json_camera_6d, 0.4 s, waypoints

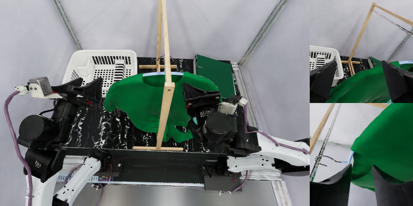R 110 -46 557, -8 -86 51, 24 48 84, 38. L -211 -72 518, 20 -95 25, 87 6 -49, 86. Camera 918, 2 -50 -87
{"right": {"position": [0.110, -0.046, 0.557], "rotation": [0.968, -0.190, -0.164, 0.237, 0.481, 0.844], "gripper": 0.038}, "left": {"position": [-0.211, -0.072, 0.518], "rotation": [-0.445, -0.319, -0.837, 0.872, 0.057, -0.485], "gripper": 0.086}}

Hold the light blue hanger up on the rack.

{"right": {"position": [0.076, -0.051, 0.545], "rotation": [0.998, -0.024, 0.058, -0.040, 0.481, 0.876], "gripper": 0.037}, "left": {"position": [-0.211, -0.072, 0.518], "rotation": [-0.445, -0.319, -0.837, 0.872, 0.057, -0.485], "gripper": 0.086}}
